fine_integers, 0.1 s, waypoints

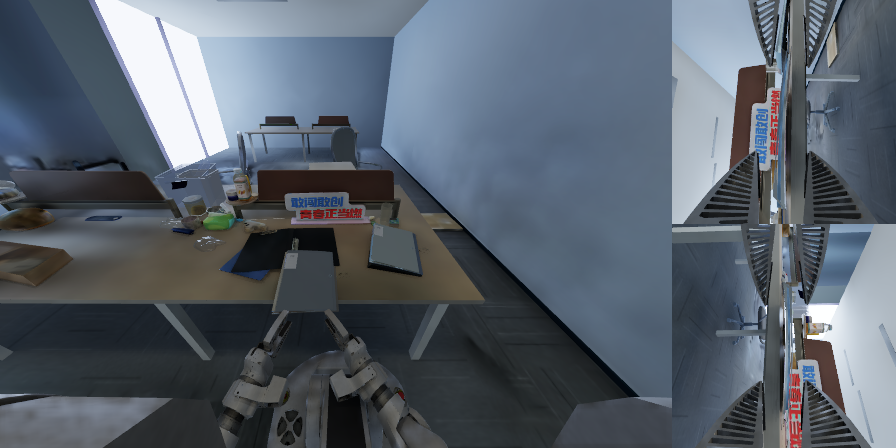R 253 49 8, 83 56 0, 0 0 100, 45. L 242 194 14, 96 -29 0, -1 -2 -100, 55. Base. Camera -113 23 636, 84 0 -55, 0 -100 0
25263,4861,756,8712,16338,16351,4468,24197,19362,1382,-10714,14192,-14335,5548,0,0,0

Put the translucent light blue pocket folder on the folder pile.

25367,5100,796,8746,16313,16326,4446,24256,19660,1324,-10711,14191,-14380,5750,-45,16,6
